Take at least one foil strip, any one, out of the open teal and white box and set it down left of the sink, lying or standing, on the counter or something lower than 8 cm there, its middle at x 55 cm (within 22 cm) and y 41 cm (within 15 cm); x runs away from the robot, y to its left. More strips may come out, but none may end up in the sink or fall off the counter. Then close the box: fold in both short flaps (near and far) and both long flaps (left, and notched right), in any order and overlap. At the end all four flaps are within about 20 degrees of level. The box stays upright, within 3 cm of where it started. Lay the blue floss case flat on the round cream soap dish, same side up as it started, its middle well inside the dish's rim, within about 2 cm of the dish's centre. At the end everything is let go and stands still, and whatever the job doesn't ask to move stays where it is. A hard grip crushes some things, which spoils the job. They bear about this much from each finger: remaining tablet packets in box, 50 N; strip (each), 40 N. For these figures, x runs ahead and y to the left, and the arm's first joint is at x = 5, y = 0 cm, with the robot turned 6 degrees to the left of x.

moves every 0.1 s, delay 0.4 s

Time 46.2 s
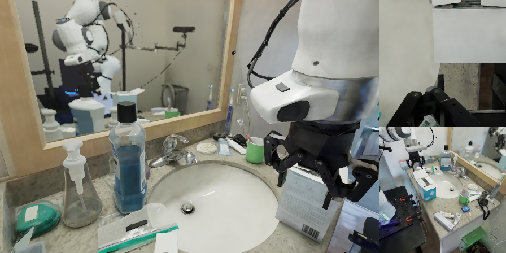C519 R553552316522595522571500430066e642433272

R520470512
R526462514
R534466519499498498500
R539472524499498498500
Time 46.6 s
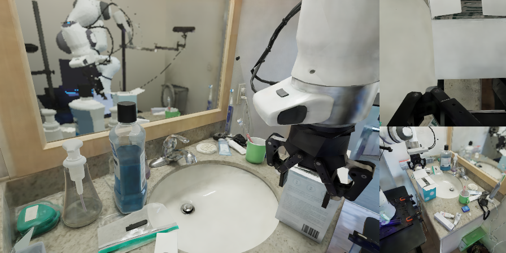C519 R555551320521595522570501428066e644434272

R534481519499497498500
R535494519499497498500
R537502519499497498500
R534505516499497498500
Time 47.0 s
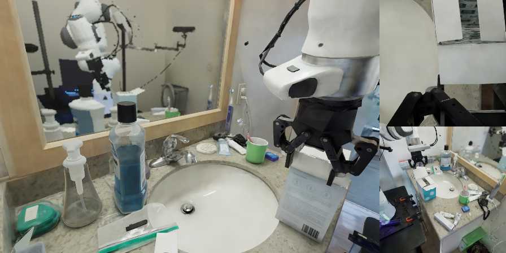C519 R561543327521595522570502428066e650435269

R530513516499497499500
R526521515499497500500
R522521512499497500500
R519518510499497500500
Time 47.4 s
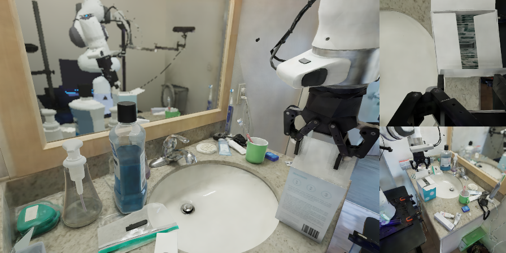C519 R571543335522595522569501428066e654436267

R513510507499497500500
R508505505499497500500
R508490507495497504500
R511478510491497508500
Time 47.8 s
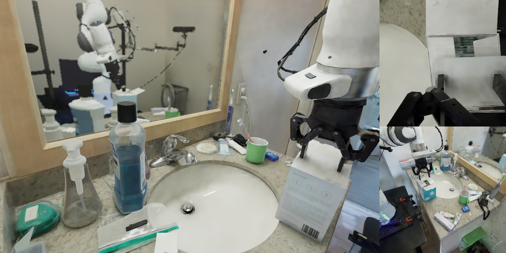C519 R577549340523595523569501428066e655436267

R516471516488497512500
R521468519487497514500
R525472520486498514500
R527477519485497513500
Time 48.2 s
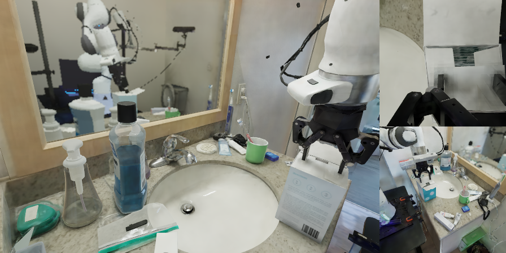C519 R580549343521596521570500428066e657437266

R527483518484497513500
R526487519484497513500
R525491520484497513500
R524493522484496513500
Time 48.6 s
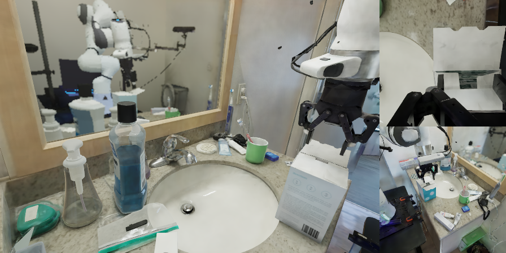C519 R587542353507599510569503428066e663439266

R523498523483496513500e496494530
R523501524483496513500
R513514516487496509500
R502526508491495505500
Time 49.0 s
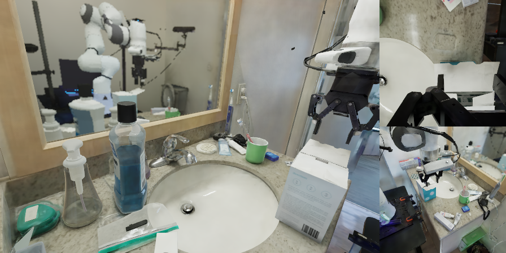C519 R596540361493600498569503428066e666440268

R491533498494495502500
R483536494496495502500
R479530488497496502500
R478522485497496502500
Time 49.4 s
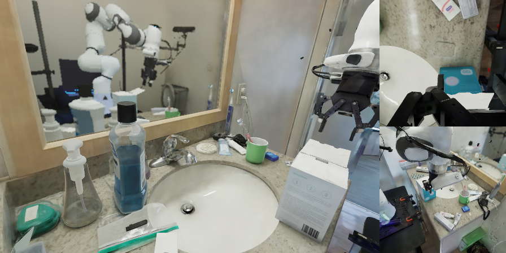C519 R605544368484598487568502427066e664439275

R477507483498496503500
R477495483498497504500
R475483482498498504500
R472476479498499504500
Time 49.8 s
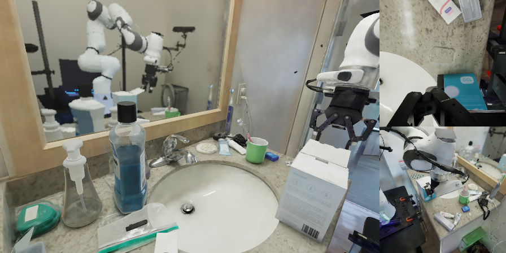C519 R603554367486598485569499428066e660437280

R471469474498499504500
R472464470497498504500
R469464464497498504500
R467466459496498504500
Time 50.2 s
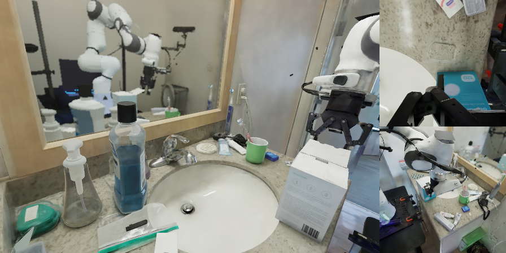C519 R599553366486598486570500429066e660437280

R463479455496499503500
R463492453496499503500
R466501455496498502500
R471508462496498502500
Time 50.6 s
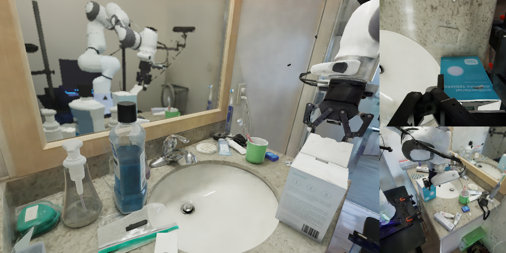C519 R592545361485598486570501429066e663438276

R476510470497499503500
R479511476498499503500
R482509479498499503500
R483508481498499503500
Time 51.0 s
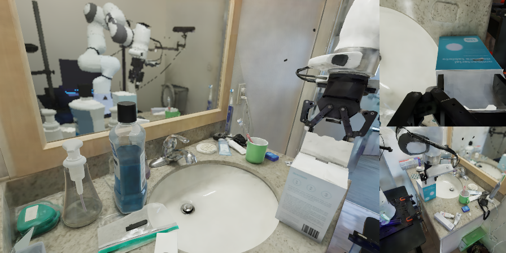C519 R584545351486598485571500429066e666439273

R485504484498499503500
R485503485498499502500
R485502485498499502500
R484502484497499502500
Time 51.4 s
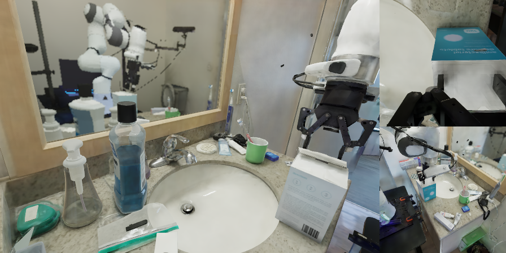C519 R581548347485598485570500429066e666439274

R483502483497499502500
R485502485498499502500
R487501487498498502500
R489500488498498502500
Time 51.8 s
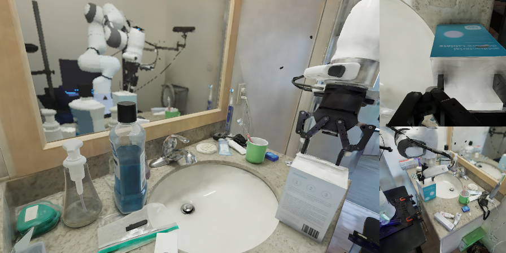C519 R580550346484598485570500429066e665439274

R490499489498499502500
R490499490498499502500
R490499490498499502500
R492499491
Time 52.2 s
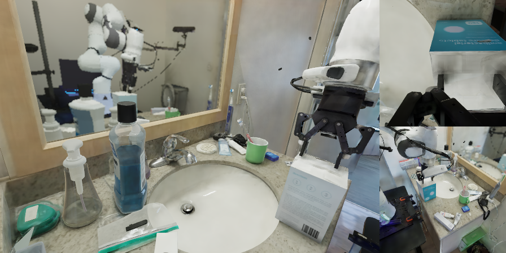C519 R578550344484598485571501429066e665439274

R495499494
R498499497
hold
hold
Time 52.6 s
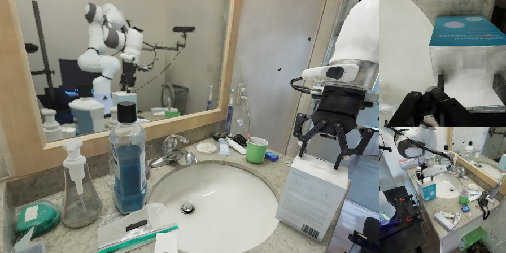C519 R577550342483597484571500429066e665439274

hold
R501490500
R501482500
R502468502
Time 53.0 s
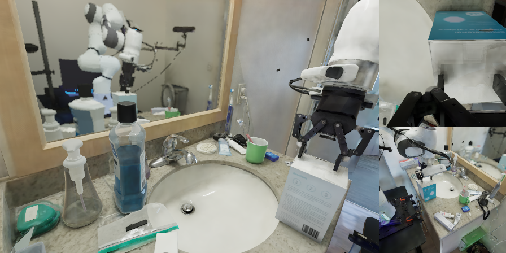C519 R576550342483597483571500429066e666439274

R504457504499501499500
R509458515498502499500
R514463526498503498500
R518477536498504498500
R521488543498504497500
R523497547497502497500
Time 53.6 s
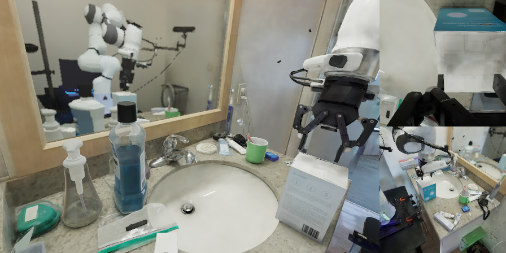C519 R575542343481597484571503430066e668440273

R524501550497501496500
R524502551497501495500
R523502551497501495500
R521501551497501495500
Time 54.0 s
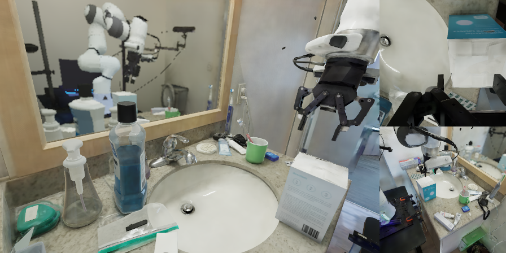C519 R578536353478597486568505427066e667440274

R520501550497501496500
R519500550497500496500
R518500550497500496500
R518500550497500496500
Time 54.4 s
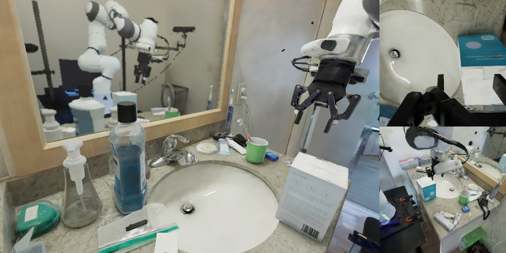C519 R583536367478597486566504425066e660437280

R518500550497500496500
R518500550497500496500
R518500550497500496500
R518500550497500495500
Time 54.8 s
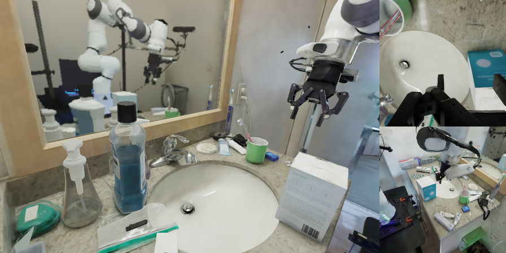C519 R587537381478597487564504424066e651435287

R518500551497500495500
R518501551498500495500
R518503551498500495500
R518508550497500495500
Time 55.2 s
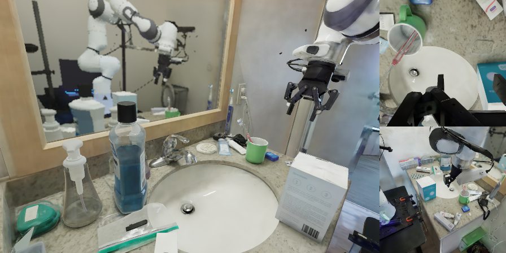C519 R591537394477596487563504422066e640434295

R519512549497500495500
R517520546497500495500
R514527543497500495500
R508535534497500496500
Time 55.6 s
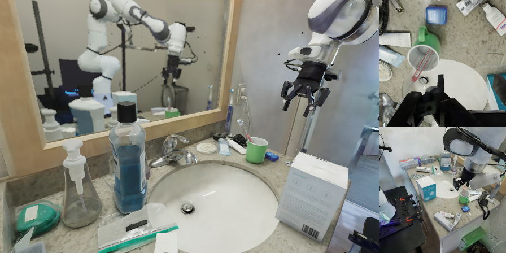C519 R594537408477596488561505421066e626436303

R503541526496500496500
R499544515497499497500
R496545510498499498500
R494545506
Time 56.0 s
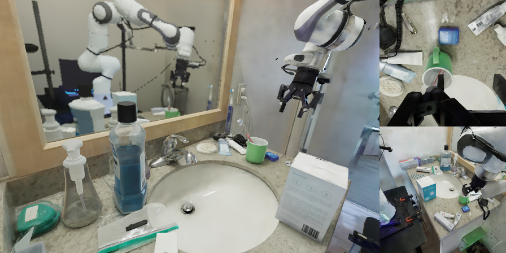C519 R597544420478597489559504419066e614442313

R494543503
R497532501
R498528500
R498523500
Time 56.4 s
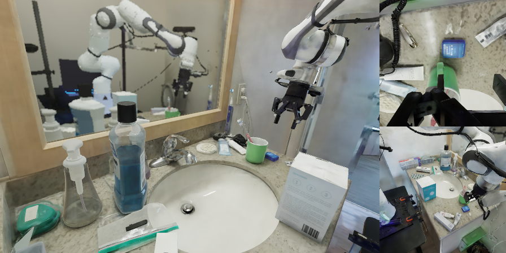C519 R596558422480597486558501419066e607448320

R498521500500500500500
R498519500
R499514500
R499512501
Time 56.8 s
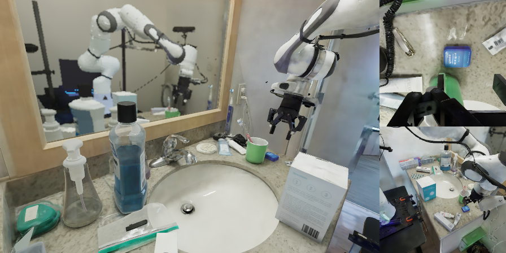C519 R594568421481597486558500419066e604451323

R499511501
R499511501e504502505
R500511501e504502506
R500511500
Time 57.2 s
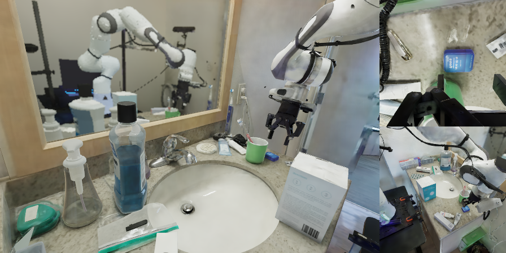C519 R593572421481597486558499418066e602453324

R501510500
R501507500
R501505501
R501503502
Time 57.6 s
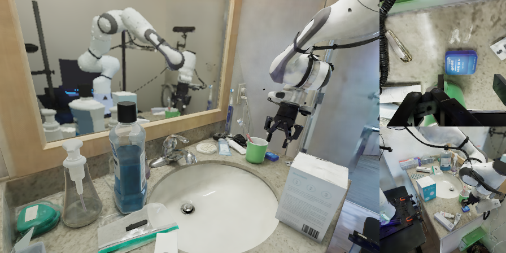C519 R592575420481597486558500418066e602453325

R501502502
R501502502
R501502502
R501501502
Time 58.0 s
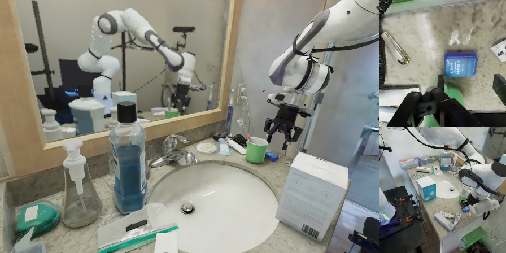C519 R592577420481597486558499418066e602454325

R501501502
hold
hold
hold
hold
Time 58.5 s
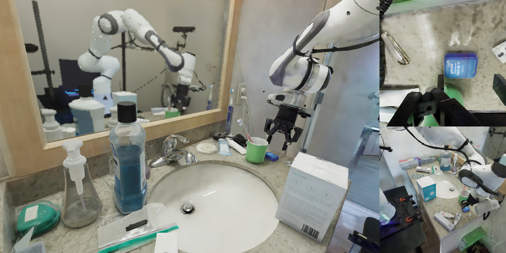C519 R593577420481597486558500419066e602454326

R499506501
R498514501
R496521501500499500500
R496527500
R496525499
R497522499
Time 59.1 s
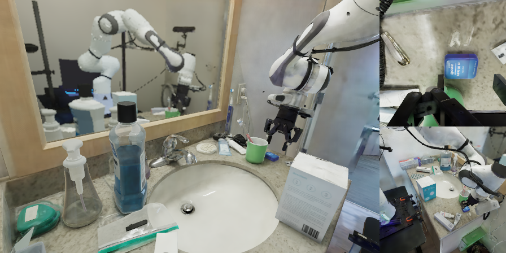C519 R592578420481597486559500419066e602455326

R497515500
R498509501
R499503501
R499500502
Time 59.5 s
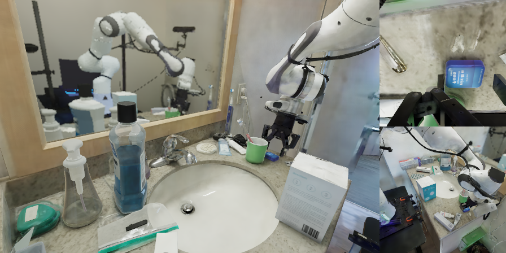C519 R591586420481597485559500419066e600457328

R499499502
R499499502
hold
hold
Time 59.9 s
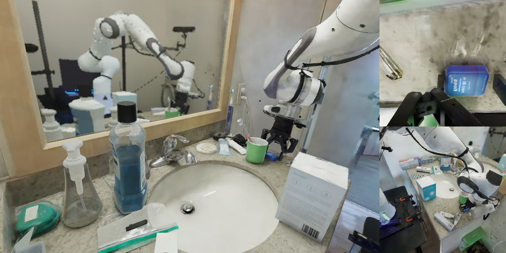C519 R591588419481597485559499420066e599459329

R500499500500500500460
R500500500500500500460
R500500500500500500460
R500500500500500500460
R500500499500500500460
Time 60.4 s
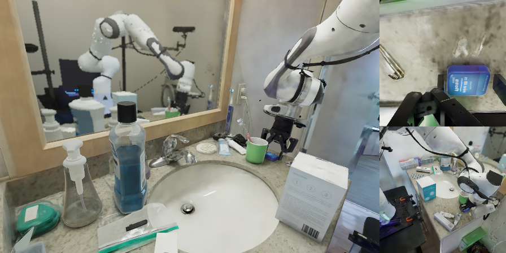C519 R591588420481597486559500419064e599459330

R500500499500500500460
R500500499500500500460
hold
hold
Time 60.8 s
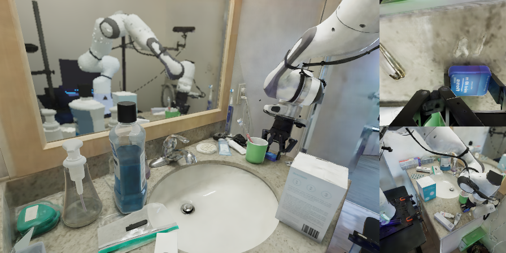C519 R591588420481597486559500419052e599459330

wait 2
R504493502500503500490
R508485505500507500490
R514473510500513500490
R517462513500517500490
R514455514499522501490
R510452512498524502490
R501456509497526502490e514482486
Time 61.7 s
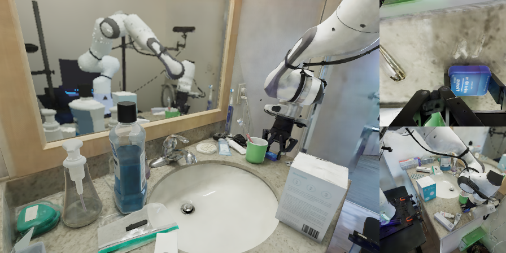C519 R592587422481597487556500417052e600458329

R495461507497527501490e511484486
R488467505497527501490
R486472505497527500490
R483475506497527499490
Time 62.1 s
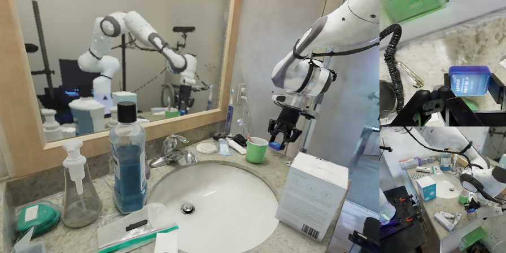C519 R597576428478597494537502407052e603455328

R481478508498528499490
R479480509499528499490
R479480509499529499490
R478481509500529499490
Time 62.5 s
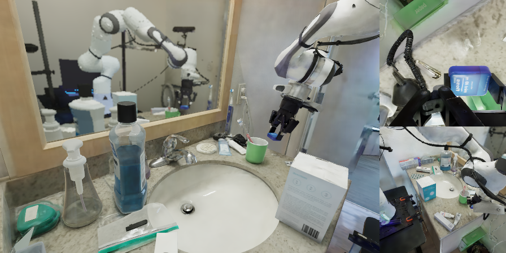C519 R593568431475597498511501401052e604452325

R478481509500529499490
R477482508500529500490
R476483508500529500490
R475484507500529500490
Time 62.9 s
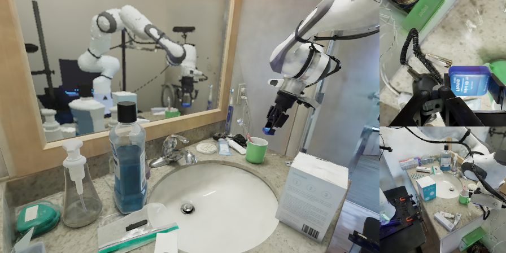C519 R587564435476597504484500401052e602452323

R474486507499528499490
R472488506499528499490
R472491506500528498490e484504491
R470494506500529498490e481506491
